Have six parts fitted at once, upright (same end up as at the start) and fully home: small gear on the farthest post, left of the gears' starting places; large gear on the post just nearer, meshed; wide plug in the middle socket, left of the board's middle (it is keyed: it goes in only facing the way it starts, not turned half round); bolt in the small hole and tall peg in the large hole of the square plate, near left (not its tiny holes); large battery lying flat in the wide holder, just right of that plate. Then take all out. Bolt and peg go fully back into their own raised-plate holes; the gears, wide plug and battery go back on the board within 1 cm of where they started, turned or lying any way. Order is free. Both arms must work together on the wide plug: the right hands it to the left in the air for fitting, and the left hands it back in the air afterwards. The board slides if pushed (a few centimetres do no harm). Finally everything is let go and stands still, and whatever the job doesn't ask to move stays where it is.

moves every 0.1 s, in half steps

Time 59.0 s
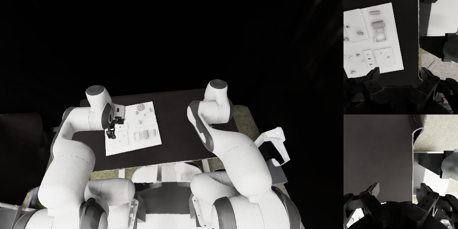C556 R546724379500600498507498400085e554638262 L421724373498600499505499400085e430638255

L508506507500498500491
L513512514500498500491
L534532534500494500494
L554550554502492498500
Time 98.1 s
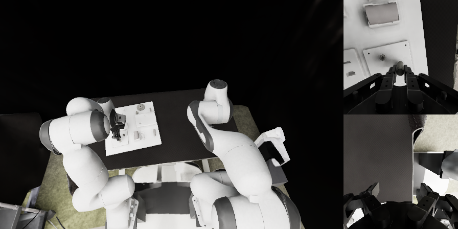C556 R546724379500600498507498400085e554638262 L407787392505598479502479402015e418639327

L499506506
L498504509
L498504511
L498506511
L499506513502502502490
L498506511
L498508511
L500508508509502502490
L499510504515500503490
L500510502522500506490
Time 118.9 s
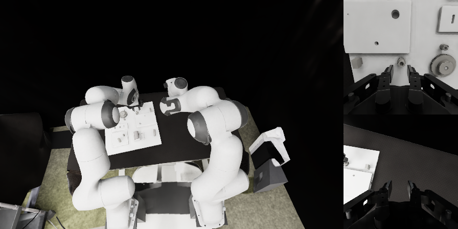C556 R497756453484590539592500539034e540641338 L432788453500600502403500477030e418660354

hold
L498496498
L500498498
L499498496
L499498496
L499498496
L499498496
L499498496
L499498496
L499498496
L499498496
L499498496
L499498496
L499498496
L500508492
L499516488496500499500
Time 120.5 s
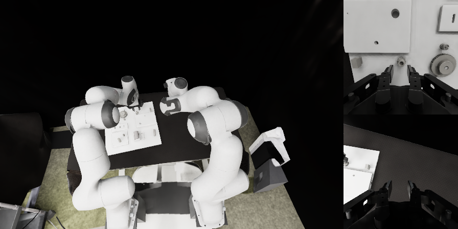C556 R497756453484590539592500539034e540641338 L432788453500600502403500477030e418660354

L499524484
L499528484494500499500
L498524490
L500518498
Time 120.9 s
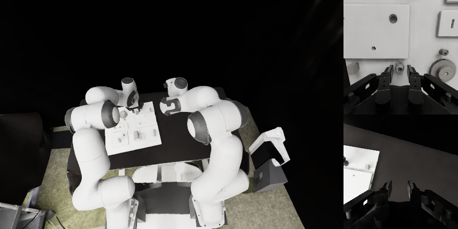C556 R497756453484590539592500539034e540641338 L431790451500600500403500477030e418660354

L501514504
L501510506
L501510506
L501510506
L501510506
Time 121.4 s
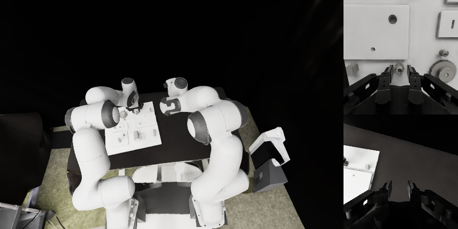C556 R497756453484590539592500539034e540641338 L431791450500600500403500477030e418661354

L501508506
L502504508
L502502508
L501500506
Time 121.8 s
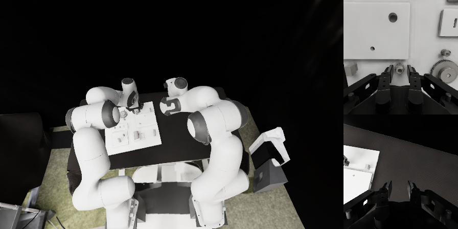C556 R497756453484590539592500539034e540641338 L431792451500600500403500477030e418662355

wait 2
L502498498
L501498496
L501498496
L501498496
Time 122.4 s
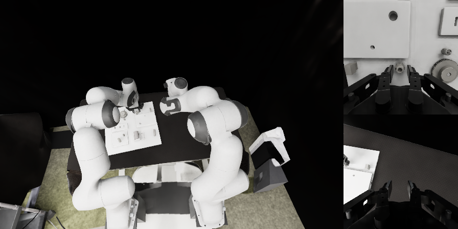C556 R497756453484590539592500539034e540641338 L431792451500600500403500477030e418662355

L502498498
hold
hold
hold
hold
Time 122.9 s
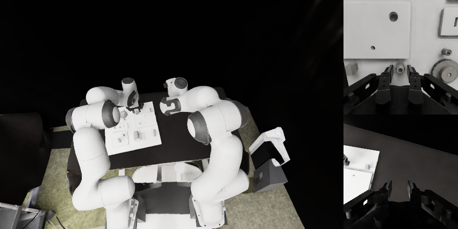C556 R497756453484590539592500539034e540641338 L431792451500600499403500477030e418662355

L500498498500500500470
L500496498500500500470
L500498498500500500473
L500498498500500500482
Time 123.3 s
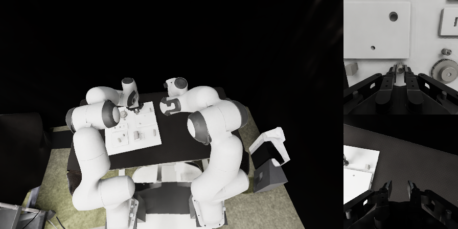C556 R497756453484590539592500539034e540641338 L431792451500600499403500477015e418662355

L500498498500500500485
L500498498500500500485
L500490498500500500485
L500482498
L500470498
L500458498
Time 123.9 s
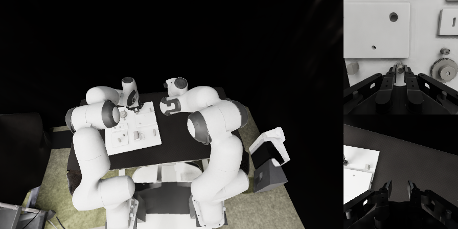C556 R497756453484590539592500539034e540641338 L431790451500600499403500477015e418661355

R491506496502500502500 L486444501504500499490
R482510492505502503500 L472432502506500499490
R452524477513504505500 L428442509512498499490
R427538466520508508500 L394456510518498500490
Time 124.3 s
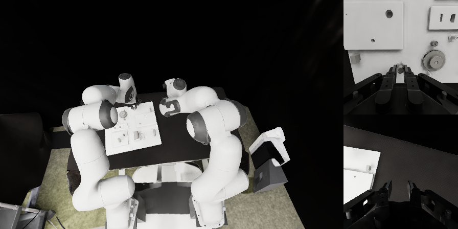C556 R494757452484589542593499538034e538641338 L426782454499600503402499478015e416658352

R408552454524510509500 L379480509520498500490
R419548454522508510500 L411496503516498501490
R416548452522508510500 L421508502516498501490
R438532466521508510500 L459508500512500499490
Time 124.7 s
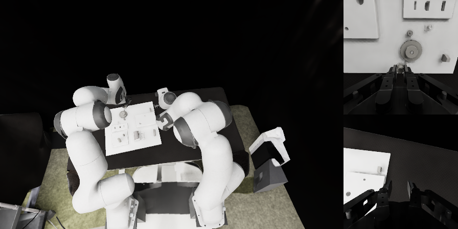C556 R482764446483585550594499534034e527644338 L411780456498600509403500477015e411656349

R425538463527510511500 L472516504514500499490
R407550456532514514500 L473526506515500501490
R406566469533514511500 L480530504512500499490
R407582485531512510500 L486536501508500500490
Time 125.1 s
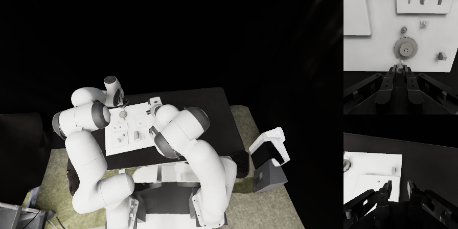C556 R466771438481577561596501529034e507652331 L406782456498599514403501477015e410657349

R437582520524508505500 L494534501
R466572552519506502500 L497530505
R491558575515506501500 L499524504
R499546580513506503500 L497516507
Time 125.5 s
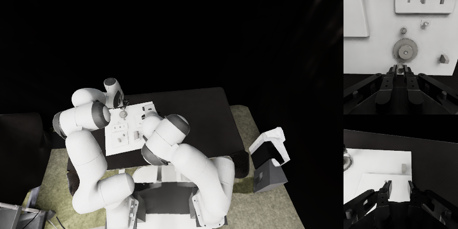C556 R459781439482574565596499527034e493664330 L406785456499599514403502477015e409658350

R500534567509504504500 L497512507506502501490
R499530551507504505500 L495510507507502503490
R496522531505502505500 L495510507
R498514519503502505500 L495510505
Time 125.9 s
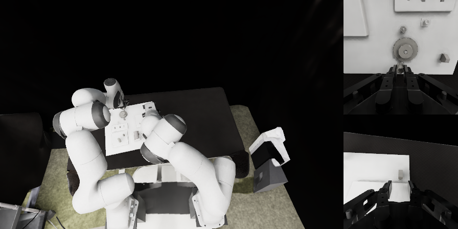C556 R459786447484572568597497526034e491670335 L406785456498599515403502478015e409658350

R498510511503502505500 L497510503
R502506508503502505500 L500508500
R504504507503502505500 L502504500
R506504507503502505500
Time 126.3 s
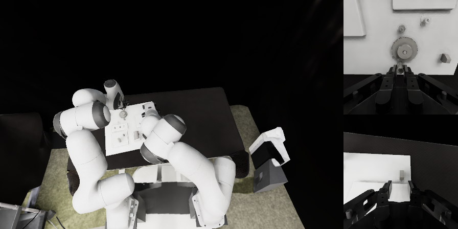C556 R458786447483572568597498526034e491671335 L405787456498599517402502478015e409659351

R506504507503502505500
R505504505
R503502503
hold
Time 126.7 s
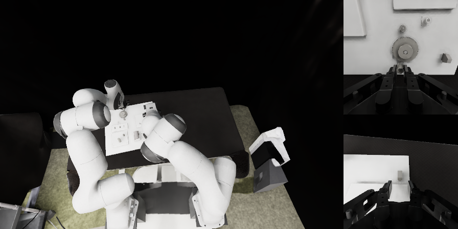C556 R459787448482571569597500525034e491672337 L406787456498599517402502478015e409659351

hold
hold
hold
hold
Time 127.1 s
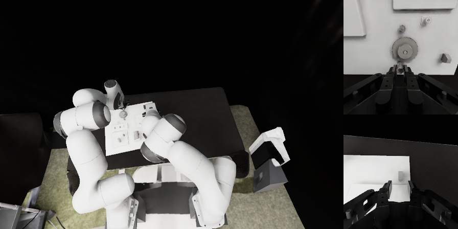C556 R458787448482570569597500525034e491673337 L406787456498599517402502478015e409659351

hold
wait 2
R501504504 L500500500
R500510508 L500504500
R499514515 L500510502
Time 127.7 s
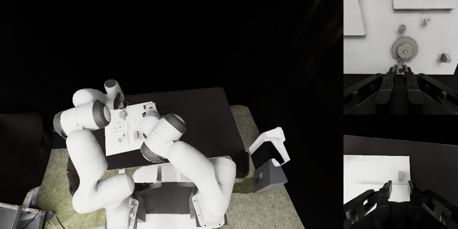C556 R458787448482570569597500525034e491673337 L406786457498598517403501478015e409659351

R498520521 L500514502
R498518519 L500514502
R496520521 L500516502
R494520522 L501520504
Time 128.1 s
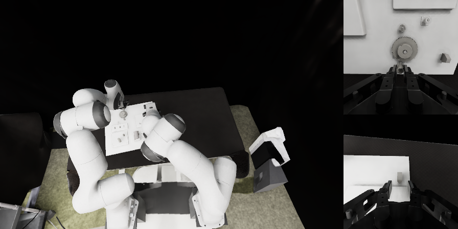C556 R459788450482570569597500525034e490674338 L405786457497598517403501478015e409659351

R494518518 L501520504
R494518518 L501524504
R494518520 L501526506
R495516515 L500524510
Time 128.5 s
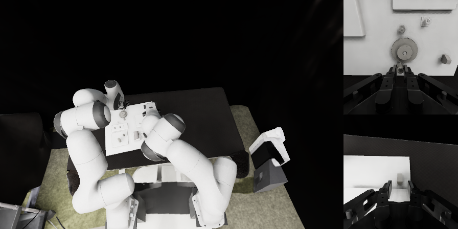C556 R458790452482570569597500525034e490677340 L405787456497599517403501478015e409659351

R497512513 L499522515
R498512509 L500518518
R499510506 L499520523
R499506504 L499520525
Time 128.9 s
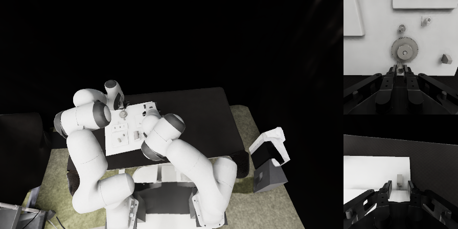C556 R458791453482570569597500525034e490678341 L405788457497599517403501477015e409660351

R499506504 L499520525
R499504504 L497518525
R498504502 L497516525
R500504500 L497516525493500497490
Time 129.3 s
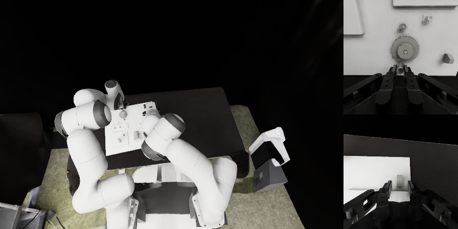C556 R458791454482570569597500525034e490678341 L405789457497599517403501477015e409661352

L497518525489500496490
L498520521483500495490
L499520516478500494490
L501524512476500493490
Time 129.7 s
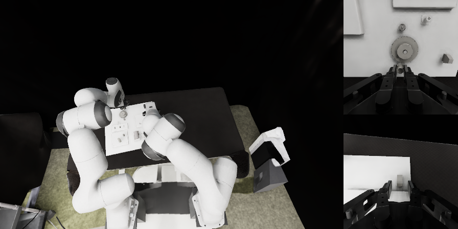C556 R458792454482570569597500526034e490678341 L405789457497600509403499477015e409662354

L502526508476500493490
L501532506482500492490
L501536504486502493490
L503536503490502492490
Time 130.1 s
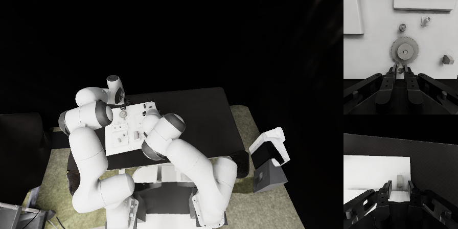C556 R458792454482570569597500526034e490678341 L405791458497600502403498476015e409665356

L502536502492502493490
L502534500494502493490
L502530500494502493490
L502530500494502493490
L502530500494502493490
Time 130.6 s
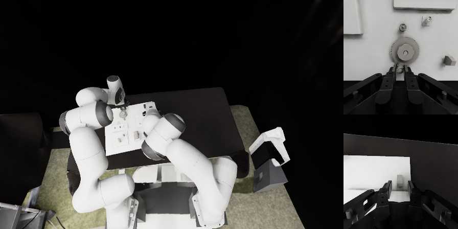C556 R458792454482570569597500525034e490678341 L405792458497600501403498476015e409666357

L502530500494502493490
L502530500494502493490
L502530500496504493490
L502530500497504495490
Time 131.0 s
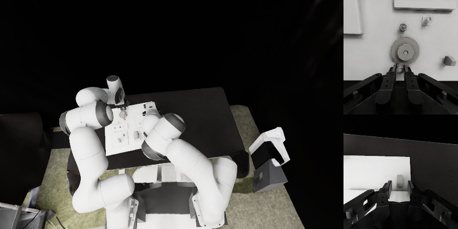C556 R458792454482570569597500525034e490678341 L405792458498600501403498476015e409666357

L502530500497504495490
R500500498500500500466 L502514500497502497514
R500500498500500500466 L500498498500500500514
R502500498500500500470 L500498498500500500514
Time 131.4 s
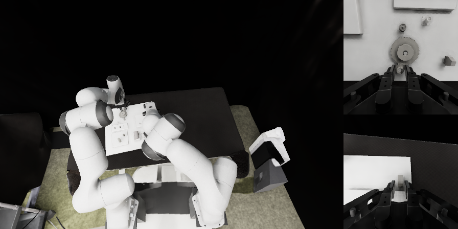C556 R457792454482570569597500526016e490678341 L405792458498600501403498475025e409667357

R504500499500502500479 L502496500500500500506
R504500499500502500488 L504486499
R504500499500502500489 L506476501
R504488499500500500489 L504460501
R504476499 L504446499
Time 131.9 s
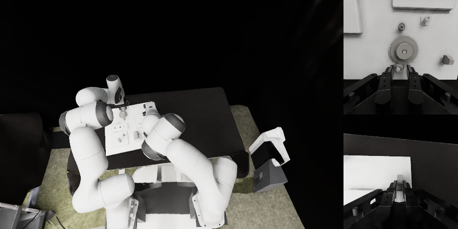C556 R457792454482570569597500525011e490678341 L404791458497600501403498475028e409666356

R501452496 L505426497
R498428492498498498490 L507412492
R483412469495492495490 L519392475490494492500
R472404445491484494490 L532380458481490488500
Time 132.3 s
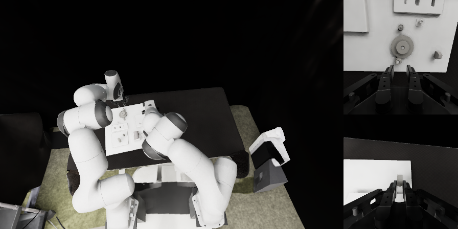C556 R456787454482571568597501525011e492675340 L404782458496600501403497474028e410662354

R455412411486474491490 L550382428467478478500
R446424389483468489490 L564390407455470473500
R440434372479464488490 L576408388446460466508
R437440364479460488490 L583424378439454464508
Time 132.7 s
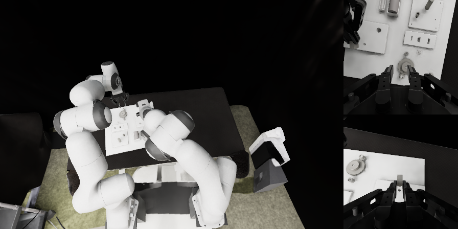C556 R446777440476577559592499539011e499661334 L413765444510597478409500459033e412655348

R439442368479460488490 L583444382441454463506
R441442374479460490490 L581456391444458465500
R453446395484464491490 L570482414459468472500
R464450416486468493490 L559502432471478480500
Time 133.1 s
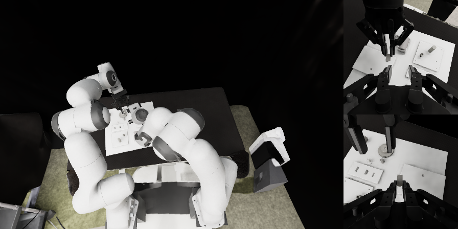C556 R436773423472584546585500552011e506652330 L421759430528586458418499443036e411654347

R480458443493476495490 L545516454485486487500
R490466461495480497490 L538520465490492490500
R500476480500486498490 L528512478496494493500
R504482491500490498490 L520504490499496494500
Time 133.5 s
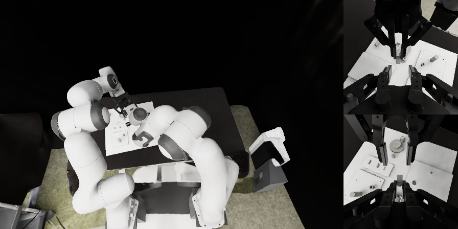C556 R433769415470587540581501559011e511648330 L425762424533582453420498440036e410654347

R505484497502492498490 L516498499501496496500
R504484499502494500490 L515496501501496496500
R502482500502494500490 L515496501503496495500
R502482500502494500490 L515496501503496495500
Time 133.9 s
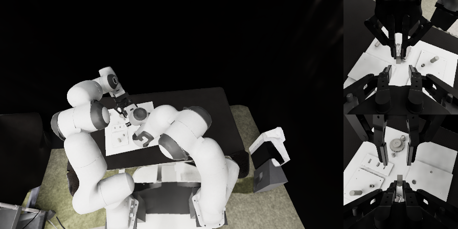C556 R433769415470587539580501560011e512647330 L426763424534582454420498439036e410654347

R502482500502494500490 L513496501501496496500
R502486500 L508496498
R502492500 L503498497
hold
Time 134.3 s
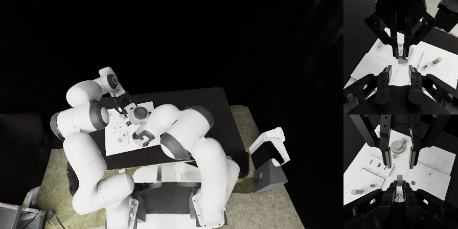C556 R433767415469587539579500562011e514646330 L427762424536581454421500438036e410654347

hold
R500506500
R498504500
R498504502
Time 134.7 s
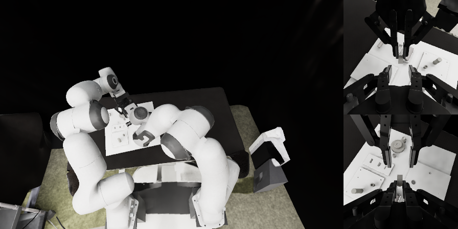C556 R434767414469587539578500562012e514646330 L427762423536581454421500438036e410654347

R497502503
R497502503
R497502503
R497502503
R497502503
R497502503
R497502503
R497502503
R497502503
R497502503
R497502503
R497502503 L503508497
R497502503 L507516492
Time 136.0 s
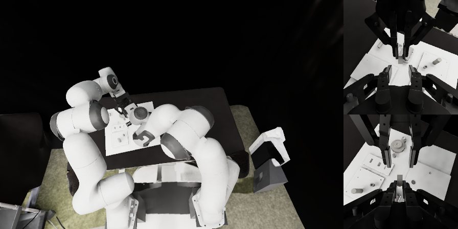C556 R434767414469587539578500562012e514646330 L428762423536581454422500438036e410654346

R497502503 L510526488
L513532483
L515530483
L515528485
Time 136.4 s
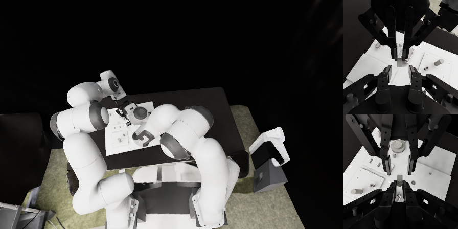C556 R433767415469587539578500562012e513646330 L429767421536581454422499438036e410654346

L512518491
L507508496
L504502499
hold
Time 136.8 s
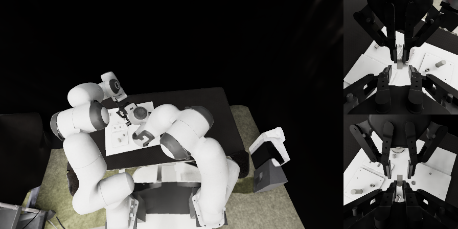C556 R433767415469587539578500562012e513646330 L430768420536581454422499438036e410654346

hold
hold
hold
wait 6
L500500500500500498464
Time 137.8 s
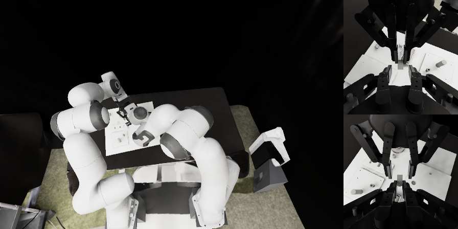C556 R433767415469587539579500562012e513646330 L430768420536581454422500438035e410654346

L498500500500500498464
L498500500500500498467
L500500500500500500475
L500500500500500500474
L500500500500500500474
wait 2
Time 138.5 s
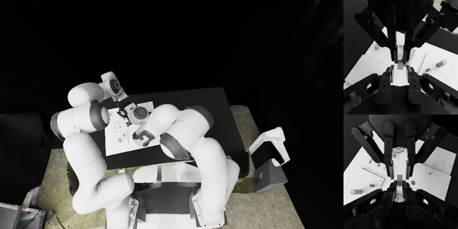C556 R433768415469587539579500562011e513646330 L430768420536581454422500438026e410654346

L498500500500500500514
L498500500500500500510
L498500500500500500510
hold
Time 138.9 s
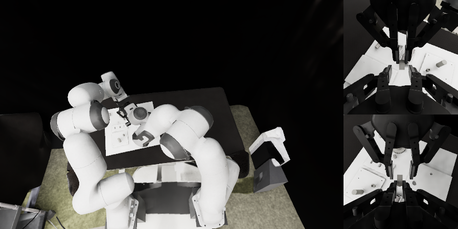C556 R433767414469587539578500562011e513646330 L430768420536581454422500438036e410654346

R506500501 L498502502
R507500505 L497504503
R507500505 L497504503
R507500503 L497504503
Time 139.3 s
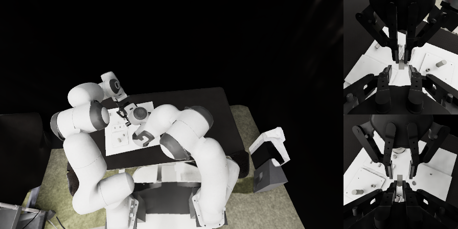C556 R433767414469587539578500562011e513646330 L430768420536581454422500438036e410654346

R504500501 L499504504
R504500499 L499504504
L499502504
L501502504
L501502504
L501502504
L501502504
L501502504
L501502504
L500504502
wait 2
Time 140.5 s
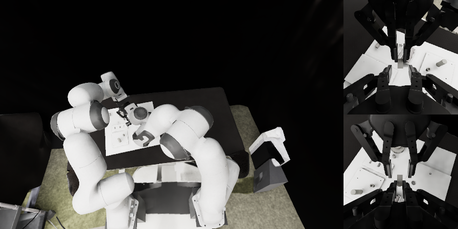C556 R433767415469587539579500562011e513646330 L430769421536581454422500438036e410654347

hold
hold
hold
hold
L500498500500500500464
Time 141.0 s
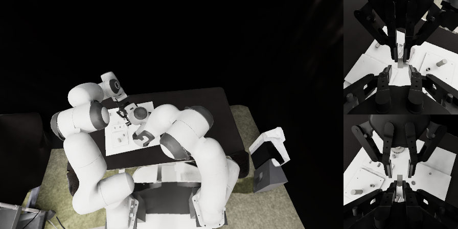C556 R433767415469587539579500562011e513646330 L430769421536581454422500438036e410654347

L500498500500500500464
L500498500500500500467
L500498500500500500476
L500500498500500500486
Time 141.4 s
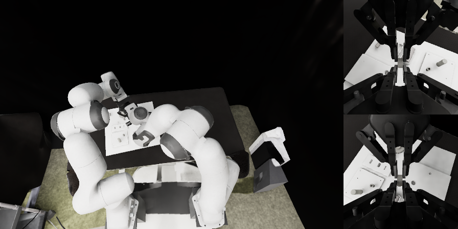C556 R433767415469587539579500562011e513646330 L430769421536581455422500438011e410654347

L500500498500500500489
L500500500500500500489
L500500498500500500489
R500500498500500500525
R500500498500500500525
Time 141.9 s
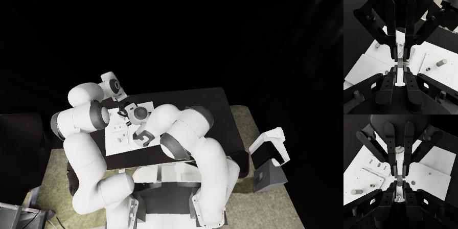C556 R433767415469587539579500562017e513646330 L430769421536581455422500438011e410654347

R500500498500500500524
R500498500500500500515
R505488497500500500506
R509478494
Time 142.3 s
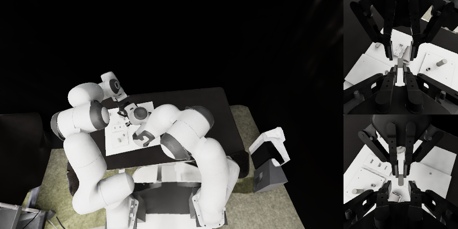C556 R433767414469587539579500562036e514646329 L430769421536581455422500438011e410654347

R523454485
R536434478
R573432499500506498500 L490502500502506500490
R605436523497510497500 L480504500503510497490
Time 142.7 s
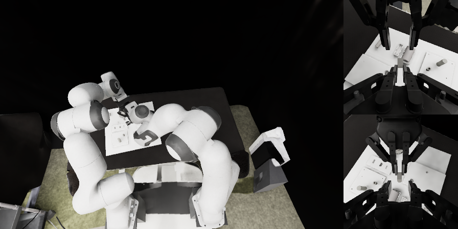C556 R438759413469587539579501561036e520641326 L429769421536581455421501438011e410654347

R640458560495516497500 L446512505509522494490
R656480588495518495500 L416518508515532493490
R660496601495518495500 L382534513520544490490
R653508605493518495500 L363546519524550489490
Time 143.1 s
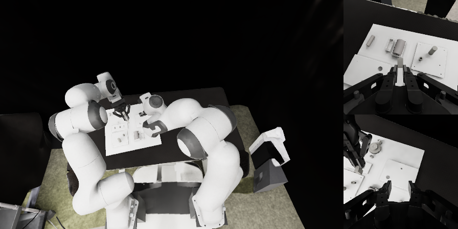C556 R461754426475588541585500553036e530638326 L419771421532584455412508452011e407655347

R644512602493516497500 L377564520522548489490
R636512602493516497500 L398578520518542490490
R621508599493516497500 L438578515513530493490
R609508598494514499500 L466574515507522494490
